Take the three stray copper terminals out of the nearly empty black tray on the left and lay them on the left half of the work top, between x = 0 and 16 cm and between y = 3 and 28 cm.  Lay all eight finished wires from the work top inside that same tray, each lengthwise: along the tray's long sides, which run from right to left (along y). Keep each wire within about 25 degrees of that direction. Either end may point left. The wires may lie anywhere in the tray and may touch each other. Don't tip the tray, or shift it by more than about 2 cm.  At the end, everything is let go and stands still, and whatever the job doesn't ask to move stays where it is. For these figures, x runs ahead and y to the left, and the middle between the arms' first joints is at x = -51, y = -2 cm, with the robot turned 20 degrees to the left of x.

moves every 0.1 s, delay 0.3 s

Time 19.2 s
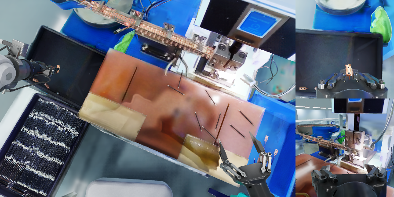C574 R559654268481529594598498520088e561666113 L405708340517589543594499466013e364604231

L553458494497495501500e539453511
L556464497498494502500
L562479497497494502500
L567487499498494501500
L570495501499496500500
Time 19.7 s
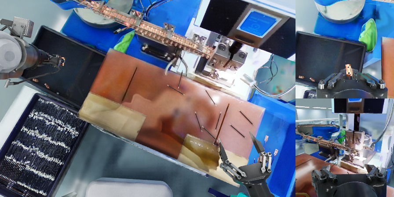C574 R559654268481529594598498520088e561666113 L427679334507592539598501480013e380572236

L568501502499498500500e533518522
L561514501e525532523
L559523500
L541528499
L526527501e508537513
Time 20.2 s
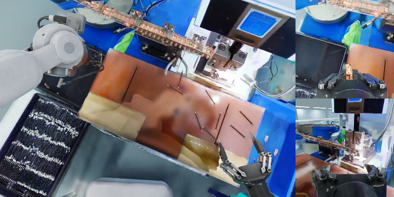C574 R559654268481529594598498520088e561666113 L460678333503593537599502486013e399573244

L510522502e495538509
L508518499
L502507501
L500501502e497508501
L500498502e497506500
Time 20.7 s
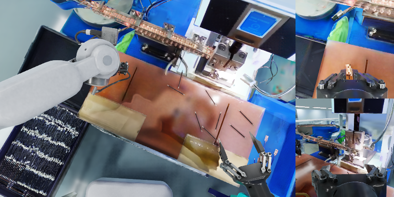C574 R559654268481529594598498520088e561666113 L473690331503593536599502486013e405586250

hold
L498499502
L498499502
L498499502
hold
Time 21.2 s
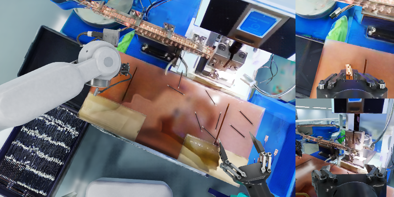C574 R559654268481529594598498520088e561666113 L474691331504593536599501486013e405589251

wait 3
L500502500
L500504500
L500505500e495516501
L500505500e494519501
L502507498
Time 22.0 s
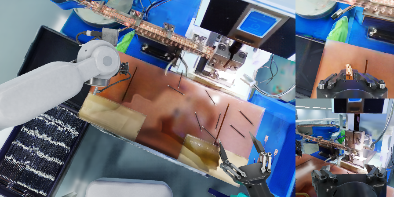C574 R559654268481529594598498520088e561666113 L473691332504593536599501486013e404590251

L502506499
L501505500
L501505500e498513501
L501505500e497515501
L502506499
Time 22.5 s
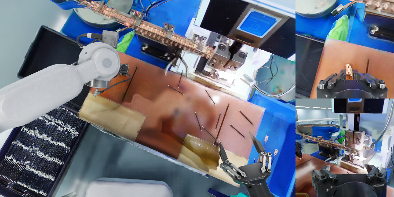C574 R559654268481529594598498520088e561666113 L473694332504593536599501487013e402595251

L501505500
L501505500
L502505500
L501506500
L500500500
